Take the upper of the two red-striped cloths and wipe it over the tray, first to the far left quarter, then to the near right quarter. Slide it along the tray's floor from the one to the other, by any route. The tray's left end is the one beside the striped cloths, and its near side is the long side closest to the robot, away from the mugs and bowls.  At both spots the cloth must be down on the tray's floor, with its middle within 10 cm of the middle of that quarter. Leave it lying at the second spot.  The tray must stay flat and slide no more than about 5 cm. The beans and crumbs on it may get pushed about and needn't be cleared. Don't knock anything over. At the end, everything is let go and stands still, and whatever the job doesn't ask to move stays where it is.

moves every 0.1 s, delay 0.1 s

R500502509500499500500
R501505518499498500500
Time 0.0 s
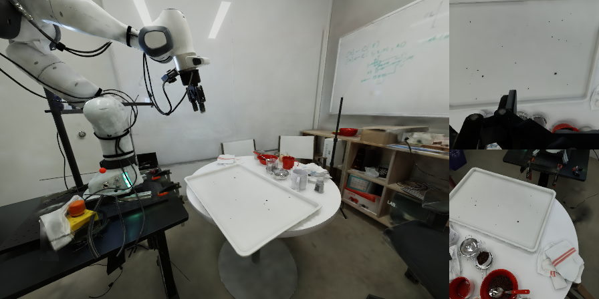C516 R473506419515597518452491587089e346428387

R501511539498495499500
R502517557498494499500
R501525573497491499500
R501530581496490500500
R502535583494488500500
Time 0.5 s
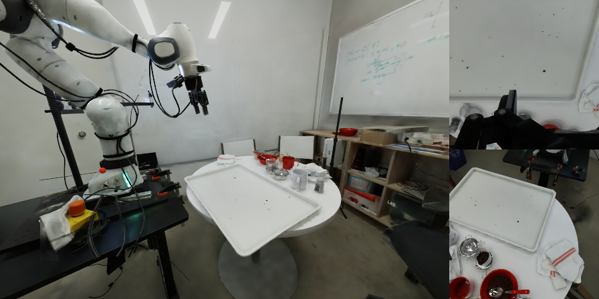C516 R473510436515597516444495583089e352425388

R503537583494486500500
R504540582493484499492
R506540581493483499492
R507540581492483499487
R508542581492482500493
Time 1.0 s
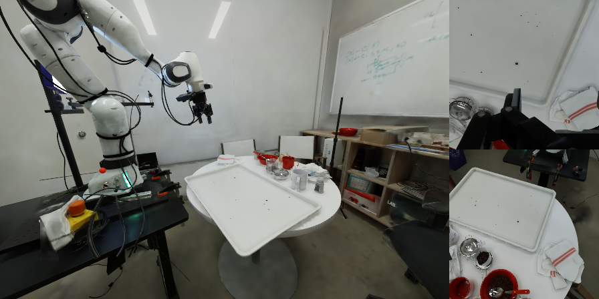C516 R472525469515598511426504567078e371419400

R509544581491482500487
R511546581491481499493
R512547581490480498486
R512549581490481498492
R512550581491482498485
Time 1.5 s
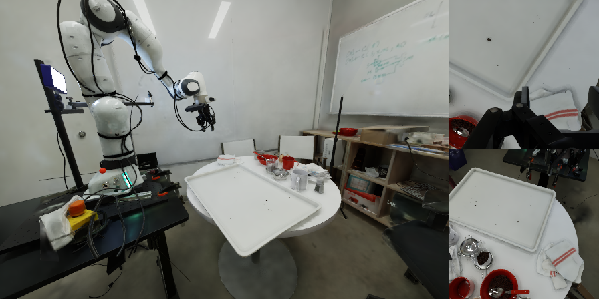C516 R472539495514599506413510548062e389419418

R513551581492483498491
R513552581493485498488
R514553581493486498495
R514554582494488498493
R514554581494490498500
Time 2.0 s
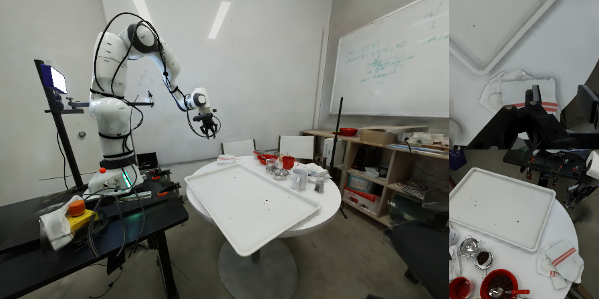C516 R474559527516599500404515524044e407431444

R514552576495494499500
R513549571495496499500
R514542561496499499500
R513535552497500499500
R512526538497501499500
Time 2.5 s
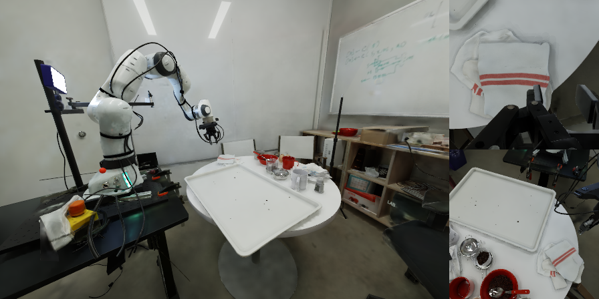C516 R476575551516599499403516517042e416448462

R511519527497501499500
R509511516497501499500
R506506508497501499500
R504503503
R502502500
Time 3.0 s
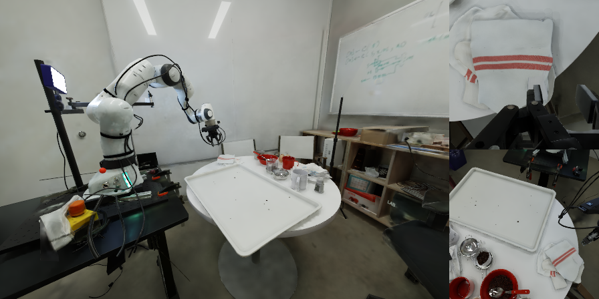C516 R478579559516599499403516517042e418457468

R501502498
R501502498
R500502498
R500502499
hold
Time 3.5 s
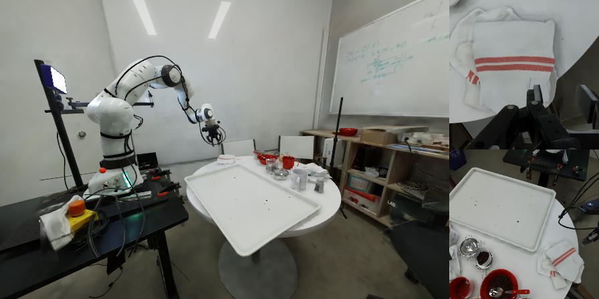C516 R478580558517598497403517517042e418458468

hold
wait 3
R500510499
R501521498501498500500
R503539497501496500500
R506554498501493500500
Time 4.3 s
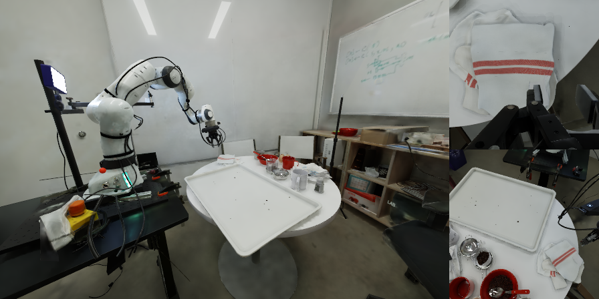C516 R478582557517598496403517516042e419460469

R509559499502493500500
R512558501502493500500
R513548503502495499500
R514539504503496499500
R512527505503496499500
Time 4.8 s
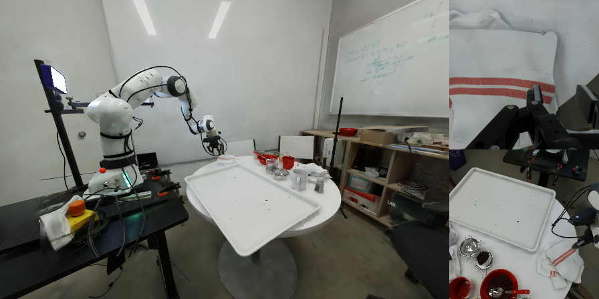C516 R479602555516599496402517512042e423470472

R511519505502497499500
R510510504502497499500
R508505504502497499500
R507502503502497499500
R507501502502497499500
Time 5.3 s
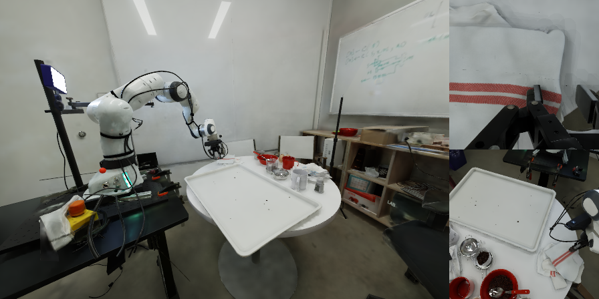C516 R480609556516599496402517511042e424476474

R506501502502498499460
R506502501502498499460
R505502501502498499462
R502501500501498500472
R499502500500499500482
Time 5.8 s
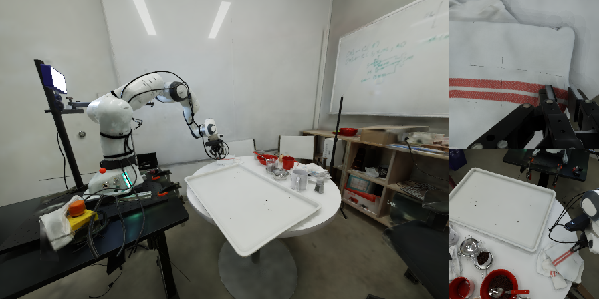C516 R482608557518598498402518509010e424476474

R498502499500500500490
R498501499500500500491
R498500499500500500491
hold
hold
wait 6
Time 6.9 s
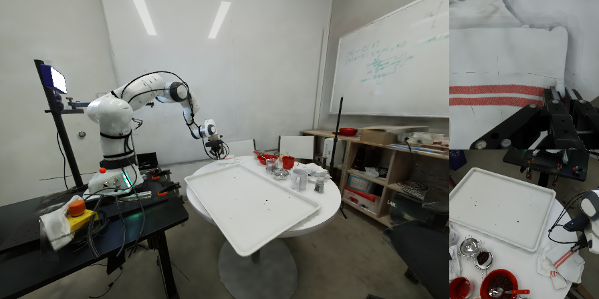C516 R482609557518598498402518509009e424476474

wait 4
R500491499
R501484499
R503468498
R505453496
R508434490
R511421483
R516415471
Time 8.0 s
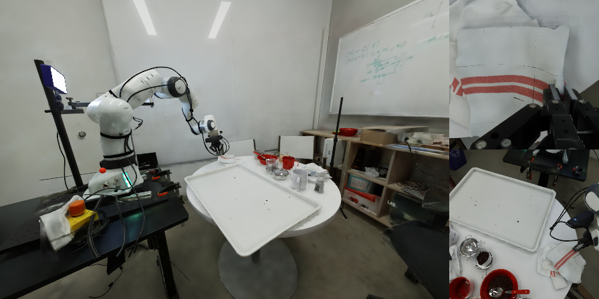C516 R484595557520598500402519509009e423467470

R519414461498500503491
R525425447498496503491
R530436438499492504491
R536454430499486504491
R539467426499482504491
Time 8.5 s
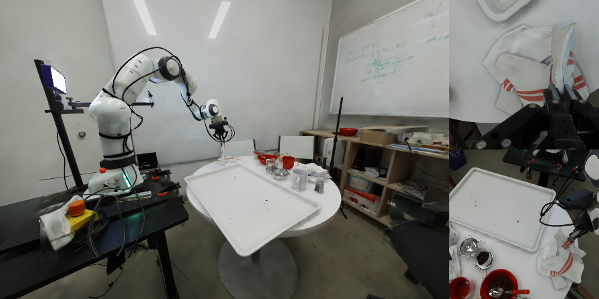C516 R495570543519598499402519505009e422450459

R543480427499477503491
R546488431501473503491
R549497437502470502491
R552502442502469502491
R551507449502469502491
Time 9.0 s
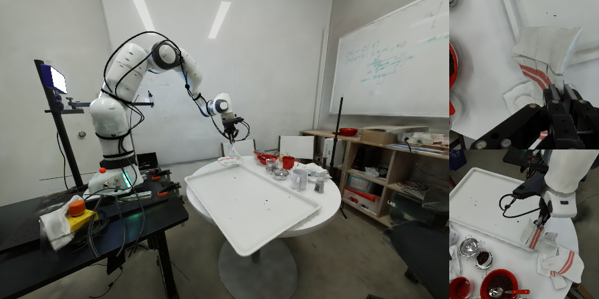C516 R513565514515599501404515475009e428443443

R550510457502469502491
R544515465503470501491
R541519470503472501491
R527524473503476501491
R515527474503479501491
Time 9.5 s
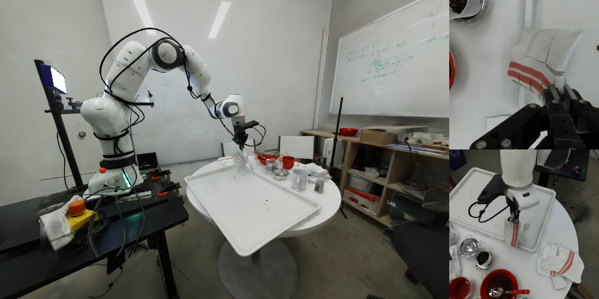C516 R528572491511599505422512439009e437445431

R501529475504485500491
R491530475503490500491
R483532474503494500491
R479533475502496499491
R477535475502498499491
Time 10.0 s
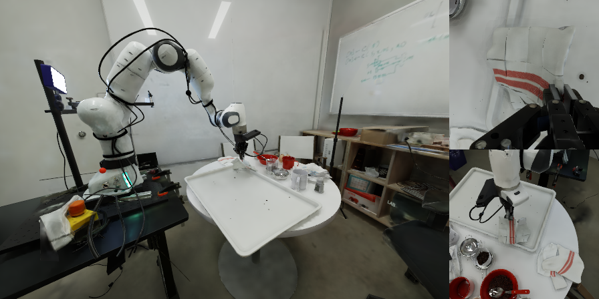C516 R523584480508599508429511430009e441448426

R477537473
R477539472
R477539471
R479537473
R481533476
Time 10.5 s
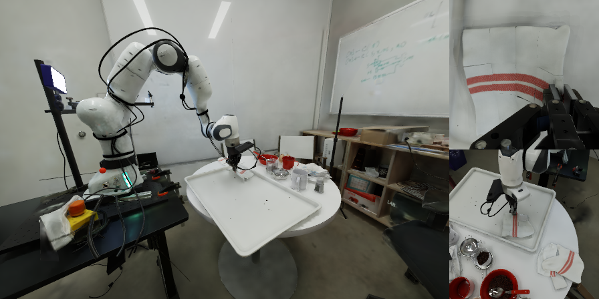C516 R511600469507599509430511430009e443450424

R486527480
R490521484
R495514489
R500510493
R504505498
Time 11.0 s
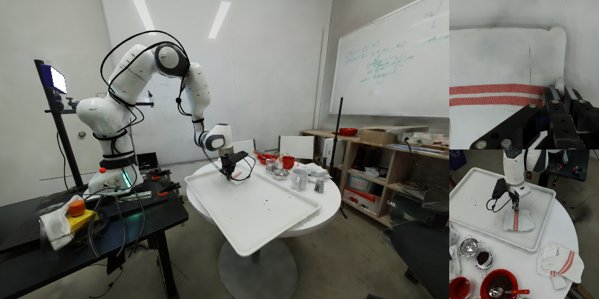C516 R501610460507599509430512430009e445452424

R508502502
R510500503
R510500504
R510500504
R510500504
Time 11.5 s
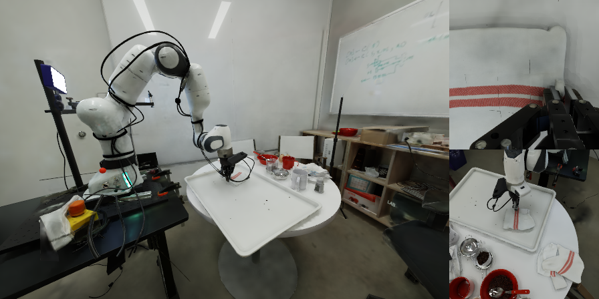C516 R501610460508599509430512429009e446453423

R510500503
R509501503
R507502502
R505502501
R502502500
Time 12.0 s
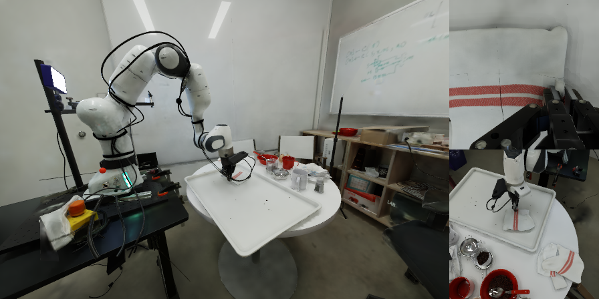C516 R503610461509599510431513429009e446453423

hold
hold
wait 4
R499500493
R500500486
R501500471499500501491
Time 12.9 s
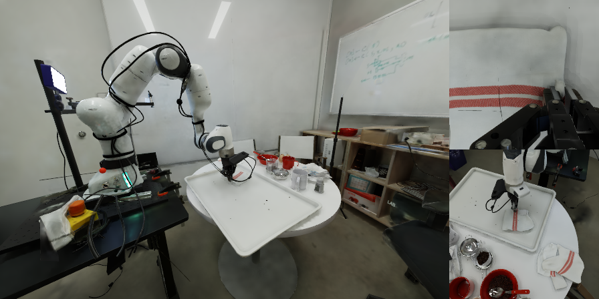C516 R504611460509599509430513430009e447454421

R500500458498499502491
R499499445498498503491
R497499437497498504491
R496498432496498505491
R495496432495498506491
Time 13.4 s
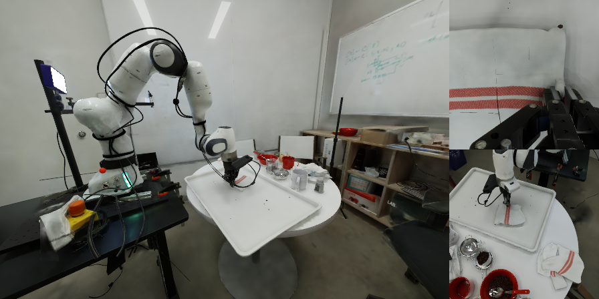C516 R507612440508599507429511431009e448454412

R494495432495497506491
R494495433495497507491
R494495433495497507491
R496495433495497507491
R498495434495497506491
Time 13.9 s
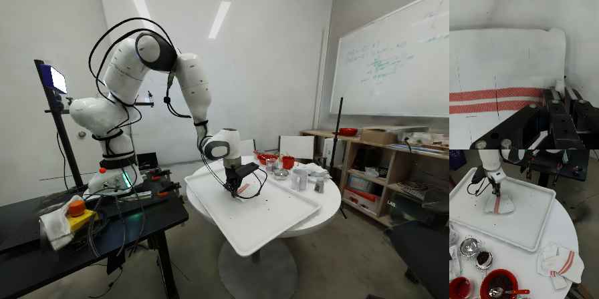C516 R507612414502600502428503430009e446453399

R499495434495497506491
R499495434495497505491
R500496434496497505491
R501497436496497504491
R502498439497497504491
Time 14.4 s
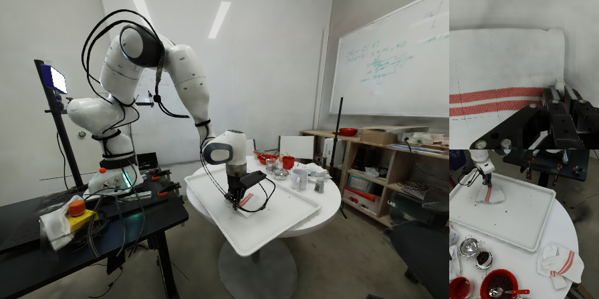C516 R508611391498600497429496430009e444453390

R502499448498497503491
R502500456499497503491
R502501469500497502491
R501501479500497502491
R500500489500498502514
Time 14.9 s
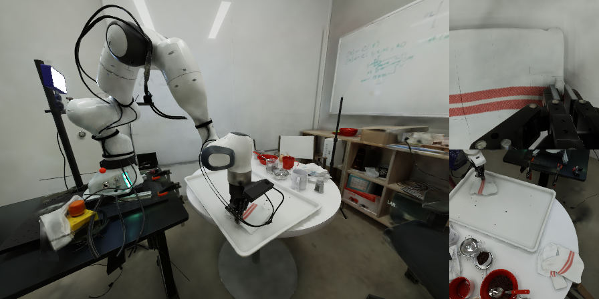C516 R508610371496600495429494430009e442454382

R498499496500498502500
R496496498500497502519
R495494497500497502510
R494484497500497502508
R494475497500498502505
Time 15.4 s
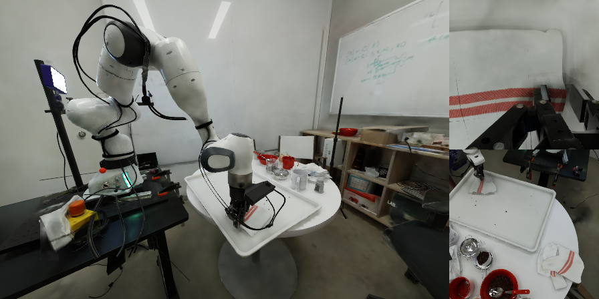C516 R508610369496600495429494430029e442454381

R495456500500498502515
R495440504501498502510
R494429507501498502536
R492424510501498502527
R490433511501498502540
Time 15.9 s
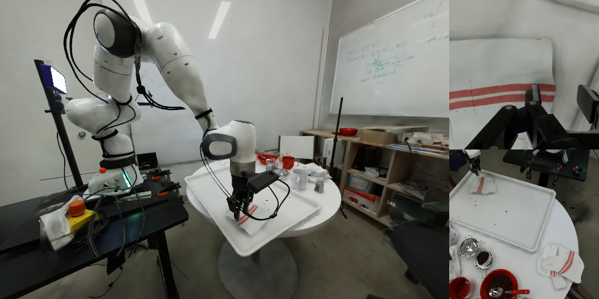C516 R511597367496600494429493430049e436447381

R488444513502498502535
R487464512502498502525
R486480511502499502516
R487491509502499502507
R488495509503499502500
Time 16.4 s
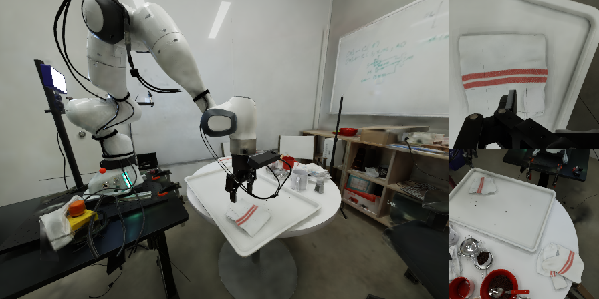C516 R511582368496600493430492430088e428438385

R489495508503499502500
R491494508503499501500
R493493507
R495494505
R496495502
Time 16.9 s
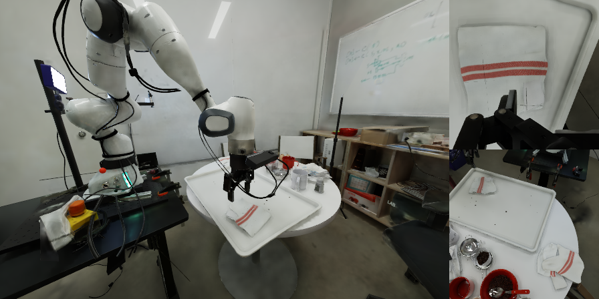C516 R509581370495600495430493429088e428437386

R498498501
hold
hold
R501502499
R502501499
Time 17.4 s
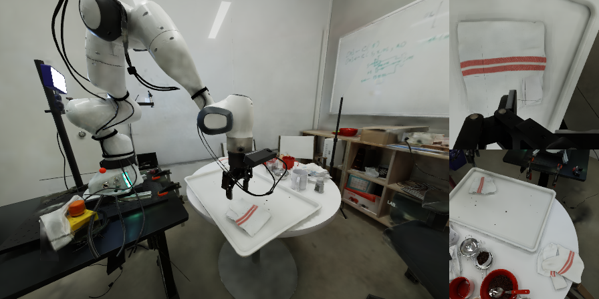C516 R508580370495600495430493429088e426436387

R502501499
R502501500
R502501500
R502501500
R502501500
R502501500
R502501500
R502501500
R502501500
R502501500
R502501500
R502501500
R502502500
R501502500
hold
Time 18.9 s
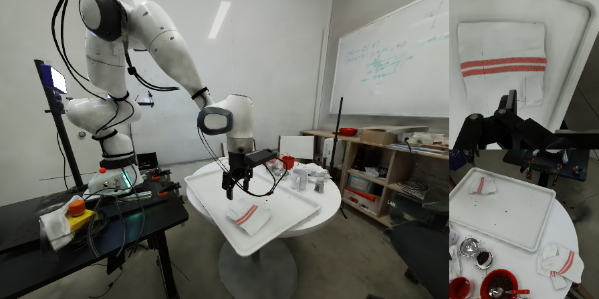C516 R508580370495600495430493429088e427436386

done
